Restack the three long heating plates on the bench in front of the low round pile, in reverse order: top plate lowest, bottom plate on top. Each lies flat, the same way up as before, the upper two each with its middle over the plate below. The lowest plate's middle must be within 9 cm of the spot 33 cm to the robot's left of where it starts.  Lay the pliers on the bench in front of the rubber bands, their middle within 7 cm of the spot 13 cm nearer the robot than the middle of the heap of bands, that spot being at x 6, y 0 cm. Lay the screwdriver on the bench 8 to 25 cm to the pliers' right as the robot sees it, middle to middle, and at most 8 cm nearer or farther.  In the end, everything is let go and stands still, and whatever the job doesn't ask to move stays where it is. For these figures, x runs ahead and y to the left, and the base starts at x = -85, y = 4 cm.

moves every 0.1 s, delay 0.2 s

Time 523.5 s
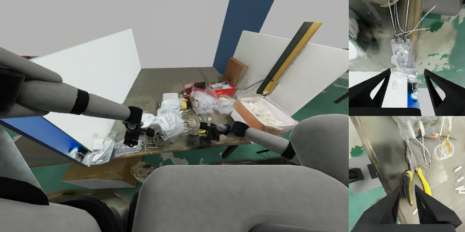C546 R553642345464590526530484594033e613569263 L437626323466594496510500401079e431511278

R493499514495517503500
R497498520496518502500
R497497521496518502500
R494496521496518503500
R494496520496518503500
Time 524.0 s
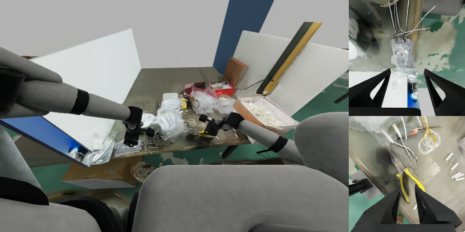C546 R552642351469591526557496582033e606575268 L437626323466594496510500401079e431511278

R494497519496518502505
R494498519496518502505
R492499517495518503500
R491499515495518503500
R487501515495517503500
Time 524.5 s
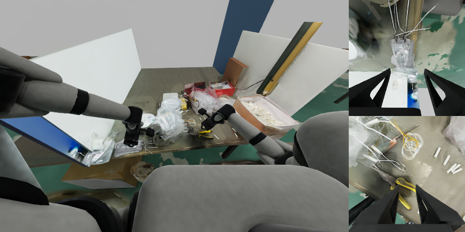C546 R550641362476593528583505556038e590586276 L437626323466594496510500401079e431511278

R484504515494517503500
R477506516495514502500
R472506517497511502500e460503518
R473505514497508501500
R486500511499505501500
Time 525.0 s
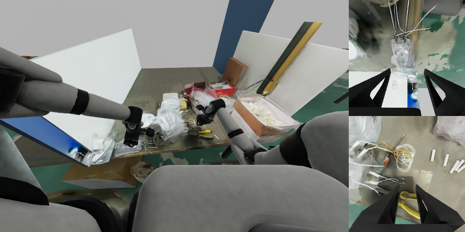C546 R540645368478594525593512533038e572592282 L437626323466594496510500401079e431511278

R490498510500504500500
R491501509500505499500
R490504507499505499500
R487501506500503501500
R493502504500503500500
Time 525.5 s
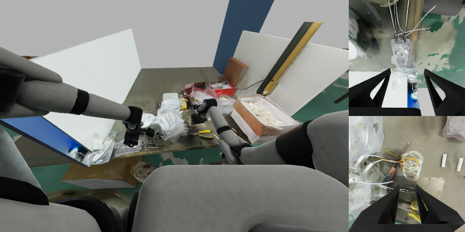C546 R534646372479595525595514527038e562591286 L437626323466594496510500401079e431511278

R497502504499503499500
R496502503499503499500
R495502504500503499500
R495500506500503500500
R498502502
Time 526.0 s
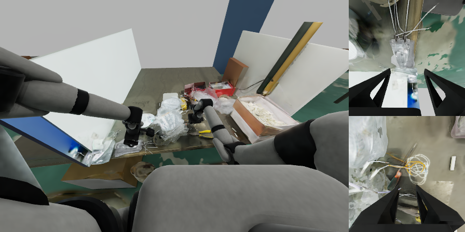C546 R530647374479595525596515523038e557591288 L437626323466594496510500401079e431511278

R502500502
R503498503
R503498502
R503499502
R503499502
R502499502
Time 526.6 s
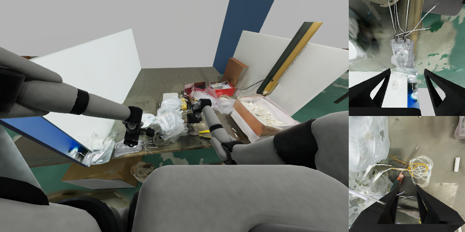C546 R529648374479595524596516521038e555590288 L437626323466594496510500401079e431511278

hold
hold
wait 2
R492503500501499500500
R483505501501498501500
R479508500501497501500
